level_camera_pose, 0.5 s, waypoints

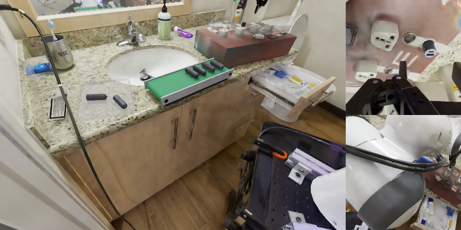R 360 174 881, 21 89 40, -76 -10 64, 55. Camera 354, 3 70 71, 100 -4 0
R590543470521589540424490564055

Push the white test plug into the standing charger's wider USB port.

R601537457478596518459475588055
